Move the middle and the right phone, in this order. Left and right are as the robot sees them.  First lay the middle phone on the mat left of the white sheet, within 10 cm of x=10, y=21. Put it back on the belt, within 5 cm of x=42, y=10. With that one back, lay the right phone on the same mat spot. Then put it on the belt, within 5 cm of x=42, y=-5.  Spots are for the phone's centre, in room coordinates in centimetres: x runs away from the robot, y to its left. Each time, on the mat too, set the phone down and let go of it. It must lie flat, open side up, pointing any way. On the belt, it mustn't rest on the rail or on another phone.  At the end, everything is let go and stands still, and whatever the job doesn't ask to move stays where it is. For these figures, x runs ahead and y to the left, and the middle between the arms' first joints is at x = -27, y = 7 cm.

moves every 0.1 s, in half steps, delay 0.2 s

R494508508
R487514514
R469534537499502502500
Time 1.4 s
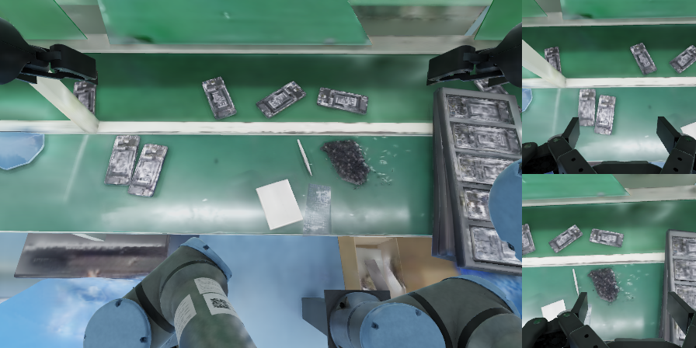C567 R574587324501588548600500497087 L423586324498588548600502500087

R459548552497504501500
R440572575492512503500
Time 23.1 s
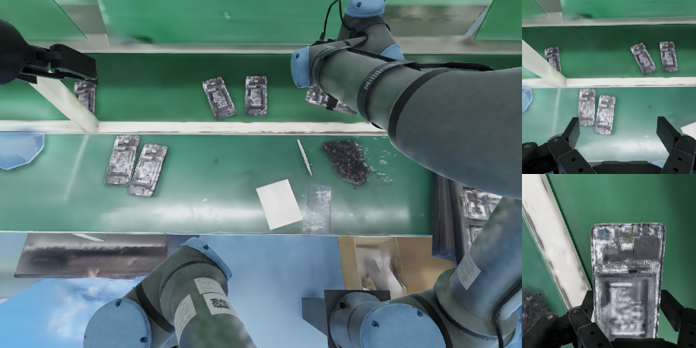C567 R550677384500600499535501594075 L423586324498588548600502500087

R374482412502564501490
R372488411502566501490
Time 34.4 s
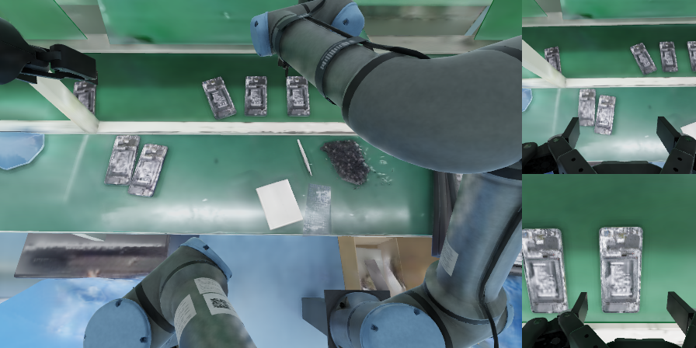C567 R528669401500600500600500500087 L423586324498588548600502500087

hold
hold
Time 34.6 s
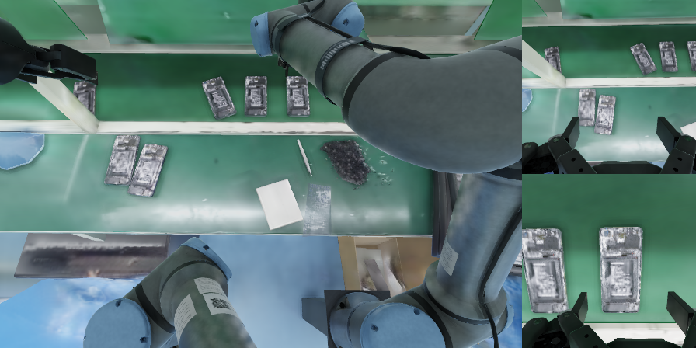C567 R528669401500600500600500500087 L423586324498588548600502500087

hold
hold
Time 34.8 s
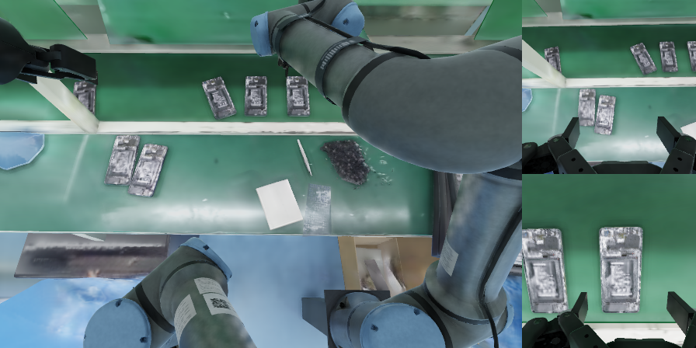C567 R528669401500600500600500500087 L423586324498588548600502500087

done
